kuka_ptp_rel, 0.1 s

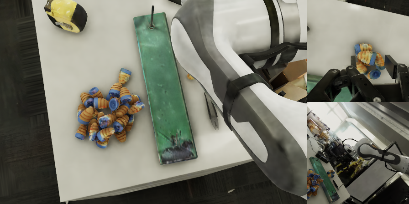R joints -14 44 19 -78 -15 119 -104, 730 -6 60, -1 1 -100, -94 -34 0, 51. Camera 462 148 700, 26 -2 -97, -8 -100 0

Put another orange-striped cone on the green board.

PTP_REL {A1 0.00, A2 0.43, A3 -0.08, A4 -0.28, A5 -0.23, A6 0.57, A7 0.14}
GRIP(50.6)
